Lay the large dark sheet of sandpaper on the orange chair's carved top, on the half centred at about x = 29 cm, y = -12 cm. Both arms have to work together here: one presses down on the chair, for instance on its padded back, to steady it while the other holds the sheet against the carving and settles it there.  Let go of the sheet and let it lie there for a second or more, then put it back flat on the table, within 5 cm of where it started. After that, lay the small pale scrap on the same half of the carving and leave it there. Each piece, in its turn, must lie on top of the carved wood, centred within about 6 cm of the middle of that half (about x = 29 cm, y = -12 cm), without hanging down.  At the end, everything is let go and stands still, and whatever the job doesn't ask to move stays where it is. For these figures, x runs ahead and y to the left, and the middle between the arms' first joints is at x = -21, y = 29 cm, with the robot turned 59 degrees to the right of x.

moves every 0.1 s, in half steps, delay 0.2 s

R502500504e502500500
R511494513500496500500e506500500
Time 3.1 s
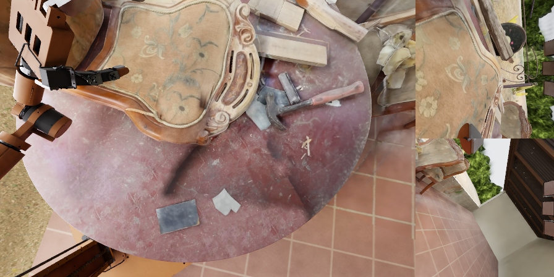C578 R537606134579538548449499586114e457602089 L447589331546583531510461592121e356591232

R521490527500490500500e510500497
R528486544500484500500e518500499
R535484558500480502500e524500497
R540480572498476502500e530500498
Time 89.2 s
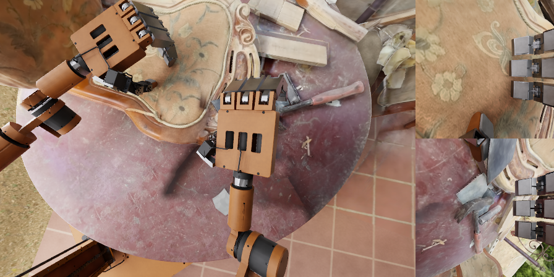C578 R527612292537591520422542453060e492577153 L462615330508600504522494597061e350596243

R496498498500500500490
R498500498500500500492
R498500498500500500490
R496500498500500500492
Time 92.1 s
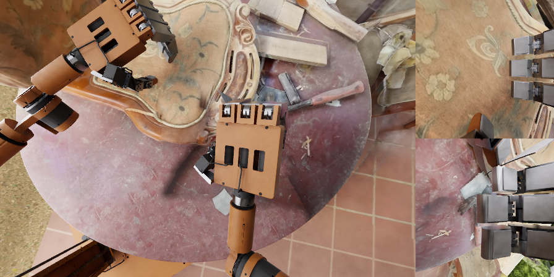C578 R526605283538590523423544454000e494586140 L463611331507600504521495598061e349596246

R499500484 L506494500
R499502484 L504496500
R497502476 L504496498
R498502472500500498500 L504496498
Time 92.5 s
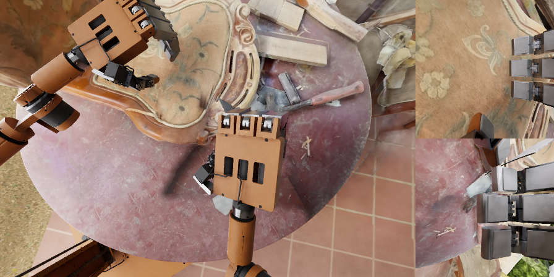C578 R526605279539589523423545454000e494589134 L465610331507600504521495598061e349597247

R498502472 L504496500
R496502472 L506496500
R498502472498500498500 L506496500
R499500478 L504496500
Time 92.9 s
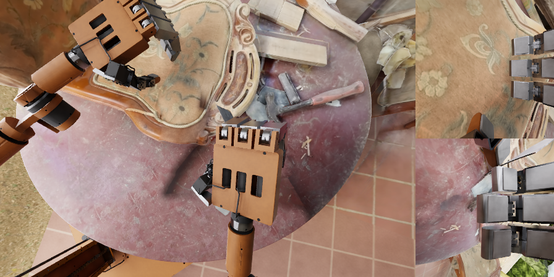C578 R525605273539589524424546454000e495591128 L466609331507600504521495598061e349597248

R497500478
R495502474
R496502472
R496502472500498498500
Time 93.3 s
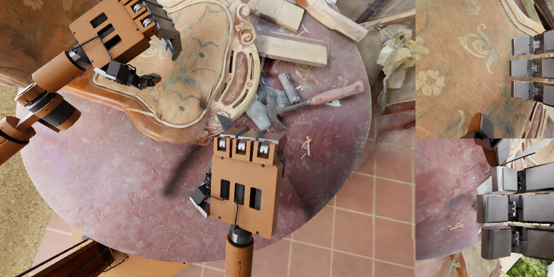C578 R524605268540589523424546454000e495593122 L466609331507600504521495598061e350597249

R496502472
R496500472
R495500478
R495502478
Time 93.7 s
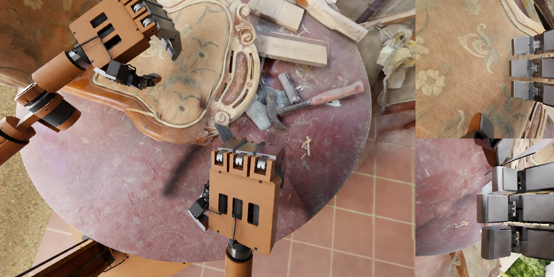C578 R524606262541588523425547453000e496595116 L466608331507600504521495598061e350597249

R493502474
R494500472500500498500
R494502472
R493502474
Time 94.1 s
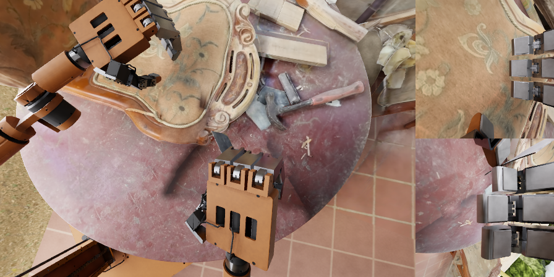C578 R522605257541588523426548453000e496596110 L466608331507600504521495598061e350597249

R493502474498498498500
R497500484
R495502484e491504485
R489502477e485506479
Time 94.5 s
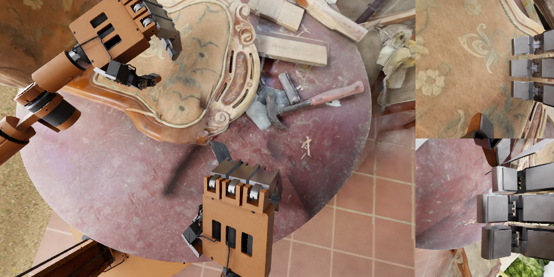C578 R521606251542588523427548452000e495596104 L467608331507600504521495598061e350597249

R487502475
R487506475500498500500
R487504475
R487504475498498498500
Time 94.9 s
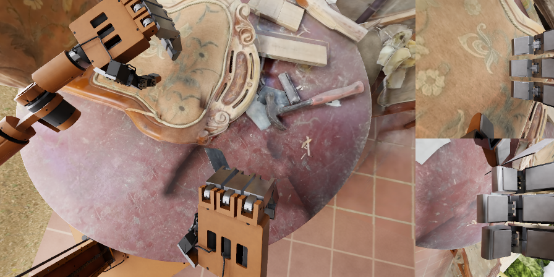C578 R518606247542588523427548452000e494597100 L467608331507600504521495598061e350597249

R493502486
R493502486
R485506481
R483508479500498500500
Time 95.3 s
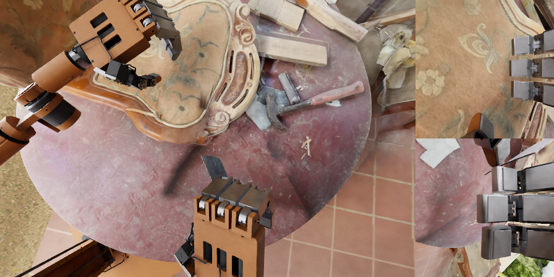C578 R517607242543587523428549451000e493597095 L467608331507600504521495598061e350597249

R483506479
R483506477498498498500
R483506477 Le506498492
R485506481 Le506498492
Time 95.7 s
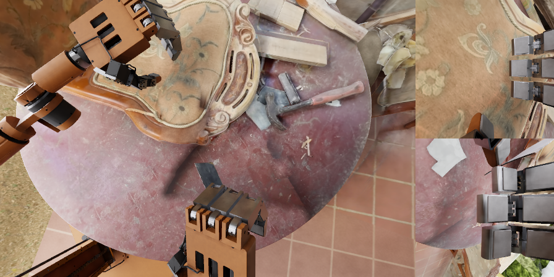C578 R513608238543587523429549450000e491598091 L467608331507600504521495598061e350597249

R485506483
R483508483500498498500
R481508481
R481508481498498500500
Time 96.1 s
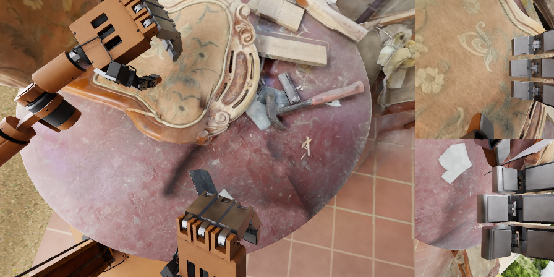C578 R509609234543587523429549449000e489598087 L467608330507600504522494597061e350597248

R481508481
R481510481498498498500
R483508485
R483508485e479504487
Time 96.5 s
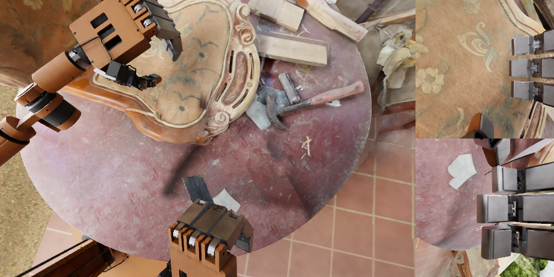C578 R506611230544587523430549448000e487598083 L467608330507600504522495597061e350597248

R481510485e477504487
R479512485498498500500
R479512485498496500500
R479512483
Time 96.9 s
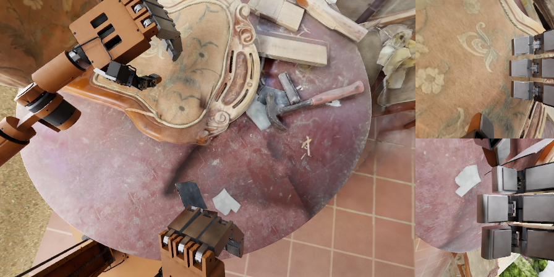C578 R501613227544587523431549447000e483598080 L467608330507600504522495597061e350597248

R481512485500498498500
R481514487
R481518489498498500500
R480518491496496500500
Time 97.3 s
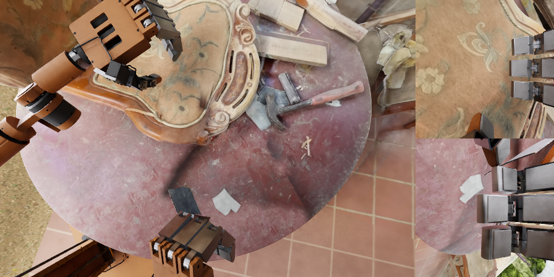C578 R497615224545586524433550445000e481598076 L467608330507600504522495597061e350597248

R482518491
R482516491e478502495
R482514491500498500500
R486514493
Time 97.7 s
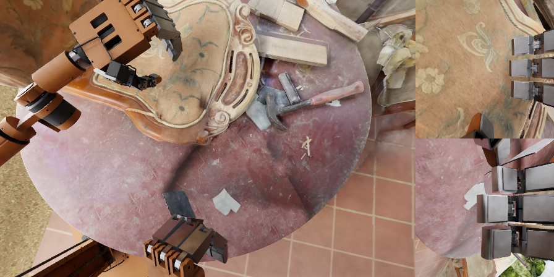C578 R493619221545586523434549443000e479598075 L467608330507600504522495597061e350597248

R492512496498498498500
R494514496
R496514496
R494512498
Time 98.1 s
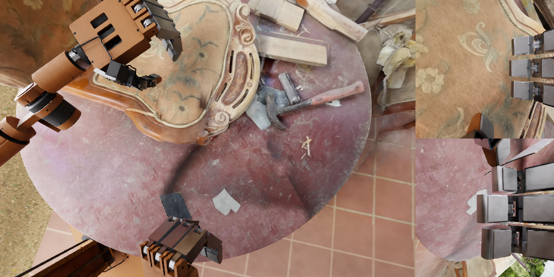C578 R491621220545586523435549442000e477598074 L467608330507600504522495597061e350597248

R494512498
R496510498
R498508498498498500500
R498506498
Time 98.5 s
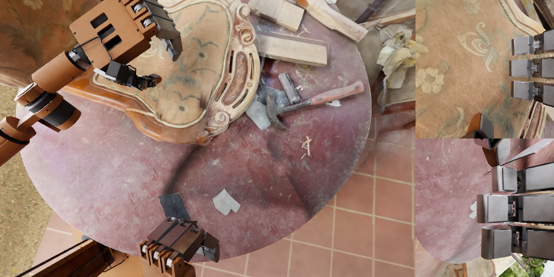C578 R490624219545586523436549442000e475598074 L467608330507600504522495597061e350597248

R500506498e490502501
R498506500
R498508500
R498506500
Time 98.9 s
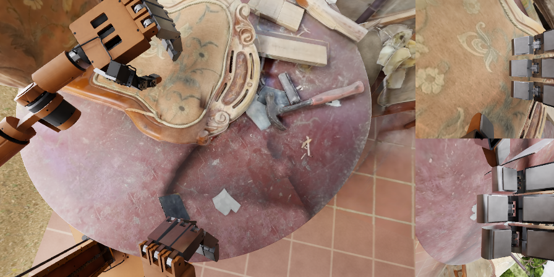C578 R489626219545586522436549441000e475598074 L467608330507600504522495597061e350597248

R500506498
hold
R500502500
R500504500
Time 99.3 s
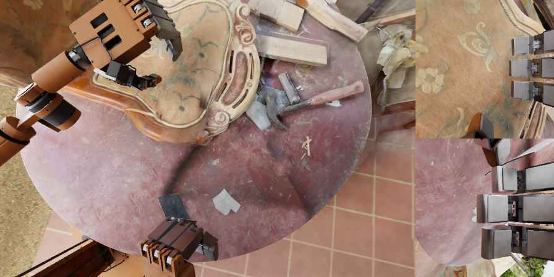C578 R489627219545586522436549441000e474598074 L467608330507600504522495597061e350597248

R500506500
R500504500
R500504500
R500506500
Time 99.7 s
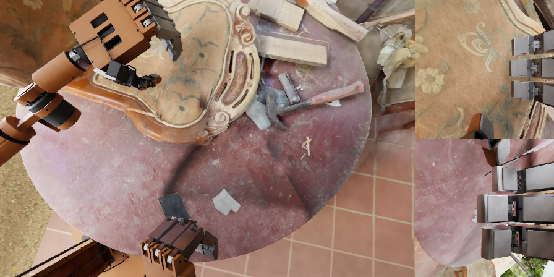C578 R489628219545586522436549441000e473598074 L467608330507600504522495597061e350597248

R500502502
R498502500
R500504500
R500506500
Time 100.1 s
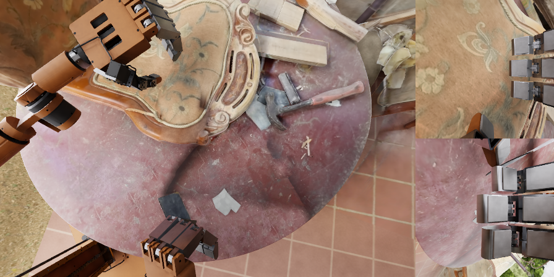C578 R489629219545586522436549441000e473599074 L467608330507600504522495597061e350597248

R500504500
hold
hold
hold
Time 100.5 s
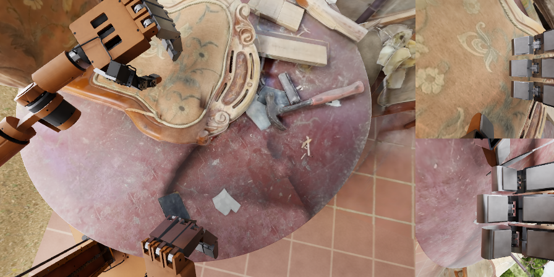C578 R489630219545586522436549440000e473599075 L467608330507600504522495597061e350597248

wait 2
R500498500500500500514
R500496500500500500512
R498496500500500500515
R496494498500500500511
